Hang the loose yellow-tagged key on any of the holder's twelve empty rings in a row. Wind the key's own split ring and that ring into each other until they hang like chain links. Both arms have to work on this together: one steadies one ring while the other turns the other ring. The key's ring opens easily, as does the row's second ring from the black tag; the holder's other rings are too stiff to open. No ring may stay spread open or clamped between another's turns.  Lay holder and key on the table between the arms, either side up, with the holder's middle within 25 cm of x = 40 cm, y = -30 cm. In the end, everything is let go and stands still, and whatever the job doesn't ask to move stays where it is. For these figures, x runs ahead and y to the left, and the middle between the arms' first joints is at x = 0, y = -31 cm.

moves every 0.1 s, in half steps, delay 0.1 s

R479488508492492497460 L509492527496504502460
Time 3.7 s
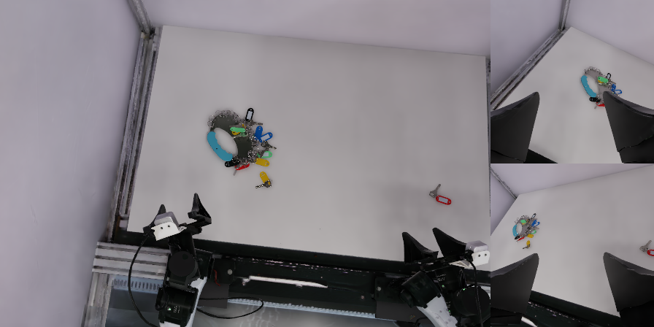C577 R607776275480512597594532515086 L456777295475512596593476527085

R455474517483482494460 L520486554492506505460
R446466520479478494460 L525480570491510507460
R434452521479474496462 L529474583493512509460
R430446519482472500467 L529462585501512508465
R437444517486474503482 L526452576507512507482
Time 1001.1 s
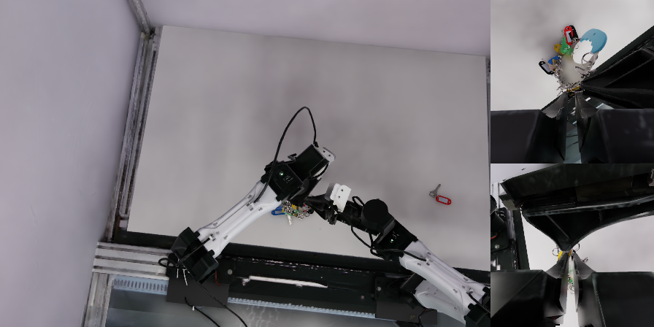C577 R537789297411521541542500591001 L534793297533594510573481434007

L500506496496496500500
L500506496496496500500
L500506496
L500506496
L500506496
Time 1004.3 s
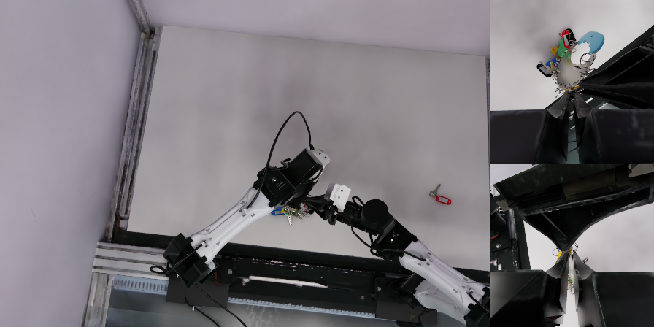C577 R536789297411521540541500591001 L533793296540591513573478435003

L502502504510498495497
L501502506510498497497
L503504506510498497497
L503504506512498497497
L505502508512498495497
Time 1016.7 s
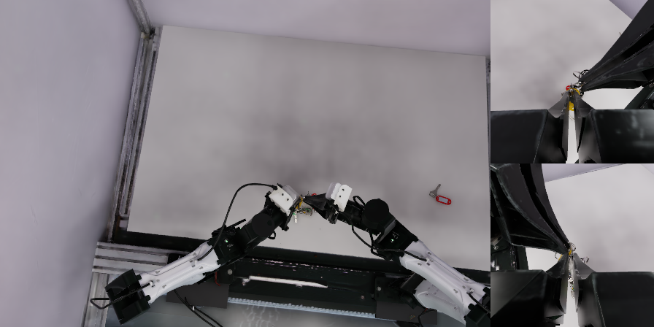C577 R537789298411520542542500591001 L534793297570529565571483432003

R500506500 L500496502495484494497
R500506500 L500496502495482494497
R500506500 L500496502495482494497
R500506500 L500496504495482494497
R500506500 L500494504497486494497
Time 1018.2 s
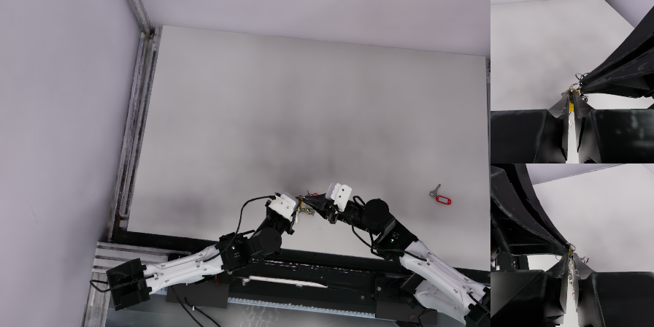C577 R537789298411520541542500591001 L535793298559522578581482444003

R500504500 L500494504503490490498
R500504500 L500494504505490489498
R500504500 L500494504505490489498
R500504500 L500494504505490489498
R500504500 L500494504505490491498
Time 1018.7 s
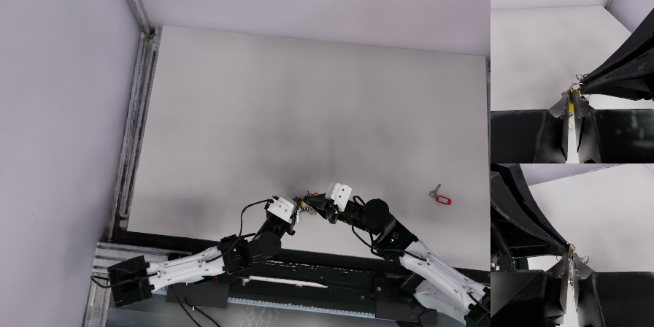C577 R537789298411520542542500591001 L535793298556517581582481447003

R500504500 L500494504505490493498
R500504498 L500494504505490493498
R500504498 L500494504505492493498
R500504498 L500492504505492493498
R500504498 L500492504505492493498
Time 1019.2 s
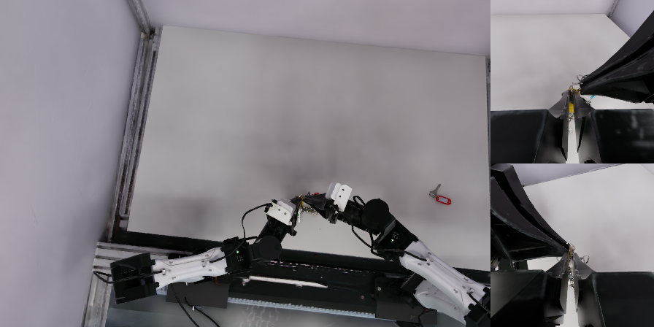C577 R537789298412520542543499590001 L535793298553513584584480449003

R498504498 L500494502507492493498
R498504498 L500492502507492493498
R498504498 L500492502507492493498
R498504498 L502492504504494496498
R498504496 L502496504
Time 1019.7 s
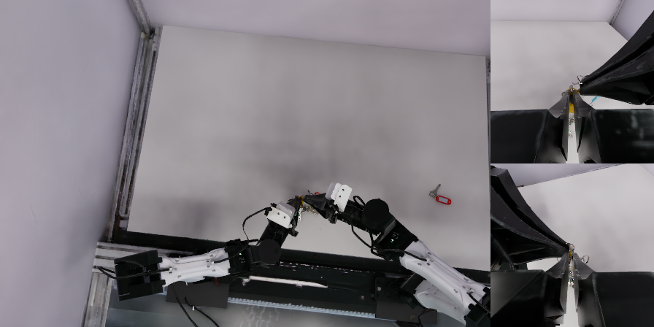C577 R537789298412520543543499590001 L535792298549507587586480453003

R498504496 L502496502
R497504494
R497504494
R497504494
R497504494
R497504494
R497504494 L500498500
R497504494 L500498498
R497504494
R497504494 L498498496
R498504496 L498498496
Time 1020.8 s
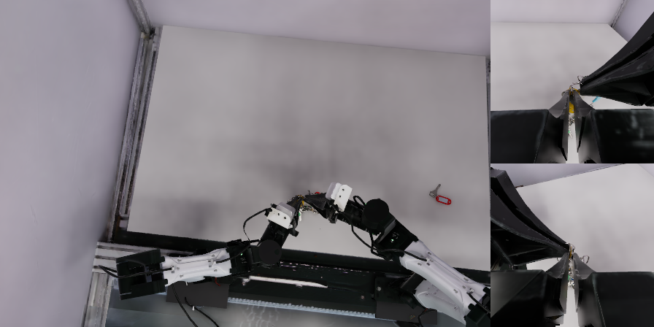C577 R537789298412520543543499590001 L535792298549507587586480453003

R498504496 L497498494
R498504496 L497498494
R500504498 L497498494
R500504498 L497498494
R500504500 L497500494
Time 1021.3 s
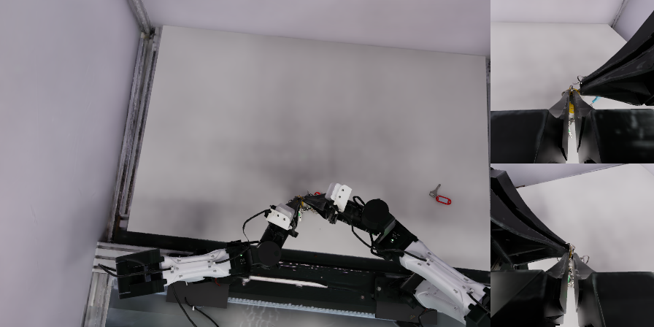C577 R537789298411520541542500591001 L535792298549507587586480453003

R500504500 L497500494
R502504502 L497500494
R502506502 L497500494
R502504504 L498500496
R502504504
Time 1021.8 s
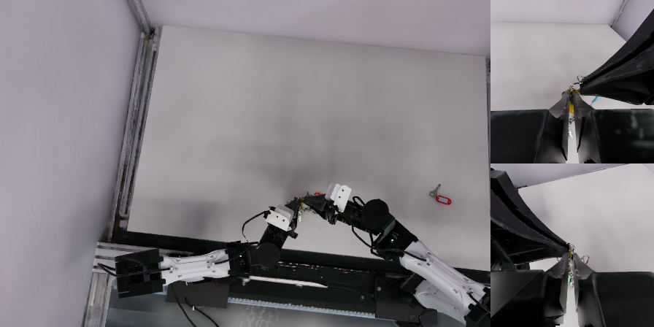C577 R536789297411520541541500591001 L534792297549506587586480453003

R502504504
R502504504
R502504504
R503506506
R505506506
R505506506
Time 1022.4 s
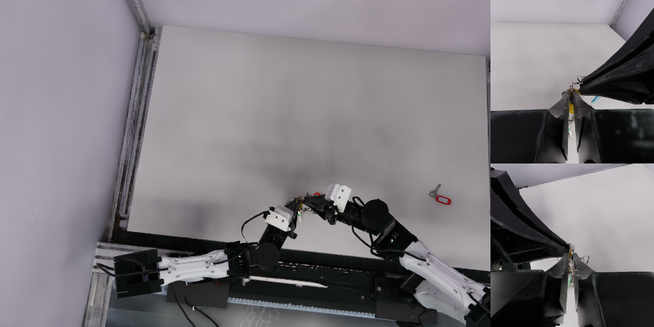C577 R536788297411520540541500591001 L534792297549506587586480453003

R505506506
R505506506
R505504506
R505504506
R505504506
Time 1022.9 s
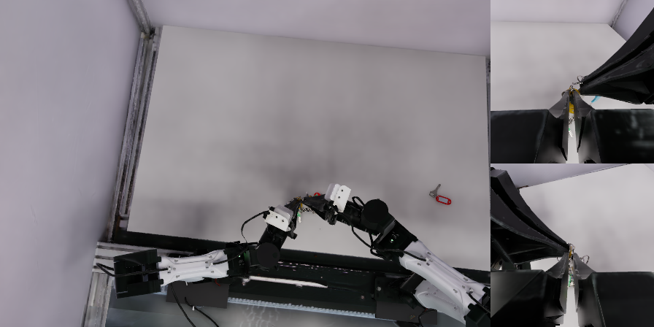C577 R536789297411520540541501591001 L534792297549507587586479453003

R505504506
R505502506
R505502506
R505502506
R505502506
R505502506
R505502506
R502502504
hold
hold
R502502504
R502502504
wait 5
L500496498
L500498496
L498498496
L497498494
L497498494
L495498492
L493496493
L493498493
L493498493
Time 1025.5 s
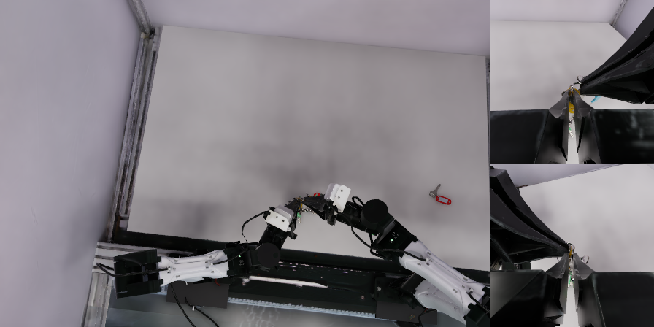C577 R536789297411521540541501591001 L534793296549507587586480453003

L493498495
L495498494
L496498496
L496498496
L496498496
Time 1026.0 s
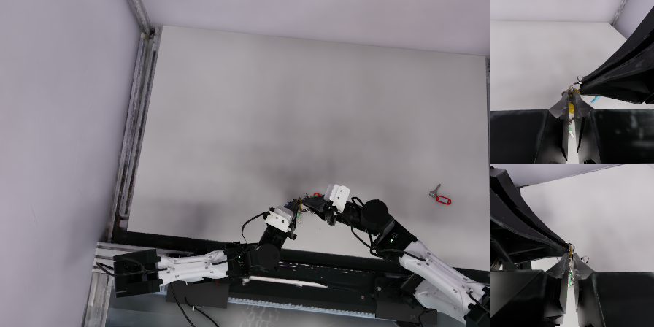C577 R536789296410521539540501592001 L534792296549507587586480453003

L496498496
R504502504
R505502506
R505504506
R505504506
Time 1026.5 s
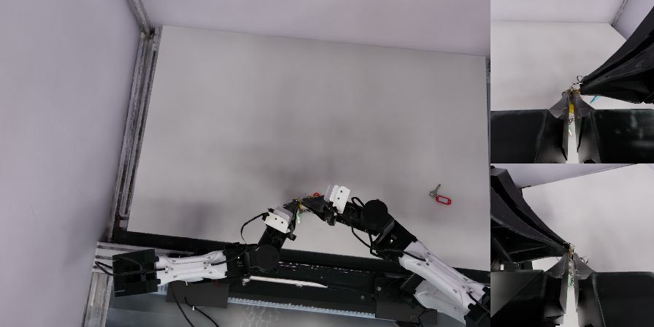C577 R536789296410520538539501592001 L533792296548507587586480454003

R505504506
R505504506
R505504506
R505504506
R505504506
R504504504
R504504504
R504504504
R504504504
R504504504
R504502504 L502502502
R504504504 L503502506
R504502504 L505502508
R504504504 L505502508
R504504504 L507502505
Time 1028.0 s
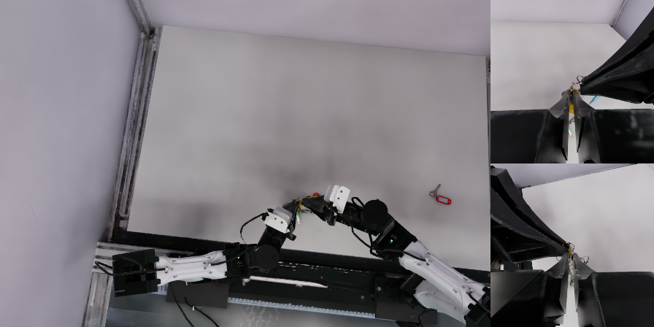C577 R536789296410520539540501592001 L533792296548507587586480454003

R502502504 L507502505
R502502502 L506502503500502502518
L506502503500502502518
L506502501500502500515
R484496478500486502500 L506502501
